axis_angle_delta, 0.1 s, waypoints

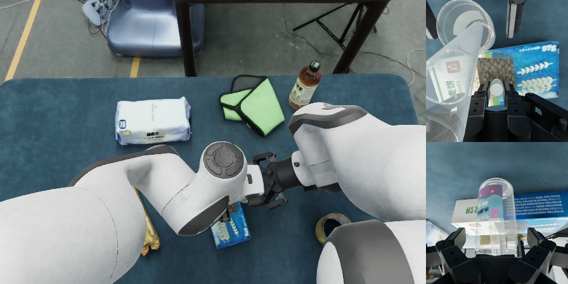R 373 -145 84, -9 77 -64, -99 -11 1, 85. L 336 -69 89, 0 0 -100, -100 -10 0, 18. Camera 167 -51 885, 40 0 -92, -4 -100 -1

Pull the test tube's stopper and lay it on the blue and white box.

right position: 0.0 0.0 0.0; rotation: -0.29 0.64 0.71 0.1; gripper: 4.5
left gripper: 4.5
